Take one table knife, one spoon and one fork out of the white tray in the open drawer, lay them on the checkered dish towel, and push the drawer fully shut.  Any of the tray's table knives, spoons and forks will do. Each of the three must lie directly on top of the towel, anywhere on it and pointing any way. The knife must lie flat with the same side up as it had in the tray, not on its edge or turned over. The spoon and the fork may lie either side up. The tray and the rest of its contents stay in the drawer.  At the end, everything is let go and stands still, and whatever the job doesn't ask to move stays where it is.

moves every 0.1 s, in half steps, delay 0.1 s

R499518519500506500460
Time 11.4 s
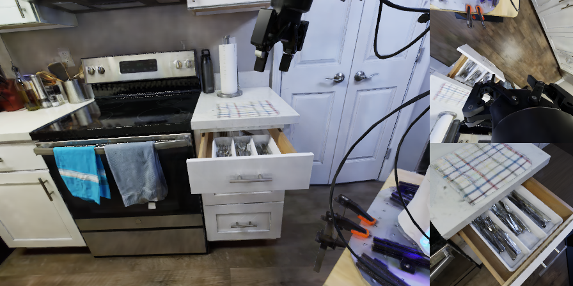C526 R525521369478597505427487433088e646457310

R498534540499514502460
R497552562499522502460
R498562578498526503460
R497566582499528504460
R496566584499530504464
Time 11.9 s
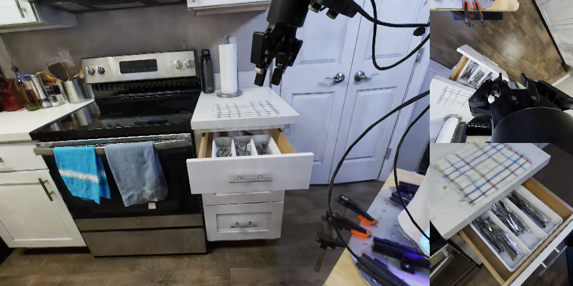C526 R524527375477597506422486439054e643456311

R495566581499530504474
R497564579498530503484
R497564579499530502494
R495564581499530502500
R495564581500530503500
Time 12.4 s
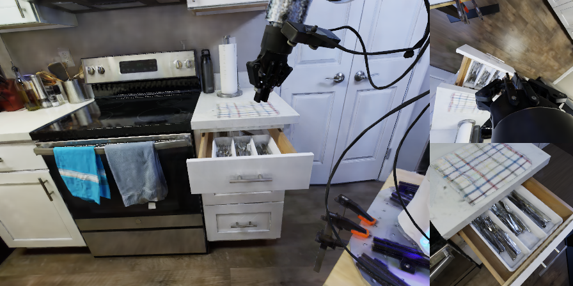C526 R524540391476597509412483455018e634452316

R494566582500528503500
R494566580500528503500
R494566580499528502500
R494566580500530500500
R493568581500530500500
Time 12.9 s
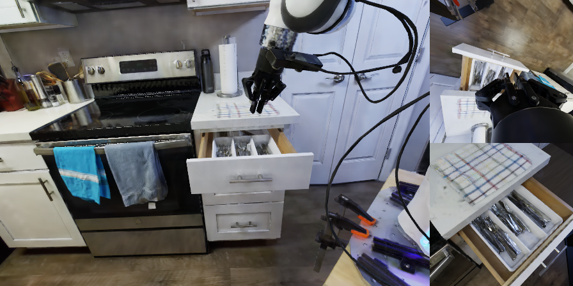C526 R523553405476596512406480471018e624449324

R491566583502528501500
R489564583500528503500
R487562585499528502500
R485562585499528502500
R483564587499526502500
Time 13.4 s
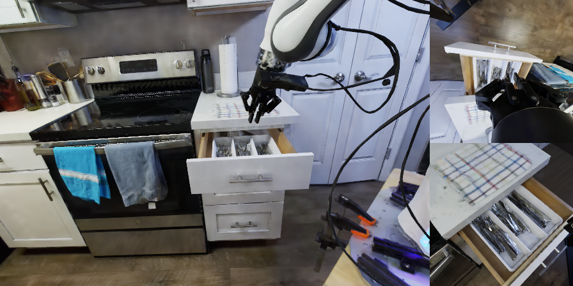C526 R524565418477596516403479488018e613448336

R482566586499524502500
R483568584498524503500
R483572581498522503500
R484574580498520503500
R484574580499518502500
